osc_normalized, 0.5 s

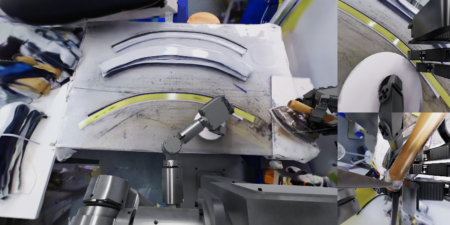R 341 -311 134, -50 4 -87, -73 52 44, 29, tips -59 -69 134, -65 -106 129, -39 -118 125, -6 -89 61. L 360 72 51, 10 11 -99, 89 -46 4, 38, tips -56 82 129, -68 143 127, -30 130 118, -11 105 32. Camera 124 260 747, 33 3 -94, 4 -100 -2

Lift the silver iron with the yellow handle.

[0.042, 0.156, -0.004, 0.000, 0.000, 0.000, 1.00, 0.000, 0.000, 0.000, 0.000, 0.000, 0.000, 0.000, 0.000, 0.000, 0.000, 0.000, 0.000, 0.054, 0.248, 0.025, 0.004, -0.003, 0.100, 0.47, 0.000, 0.000, 0.000, -0.003, 0.006, 0.002, -0.002, 0.006, 0.003, 0.000, 0.000, 0.000]
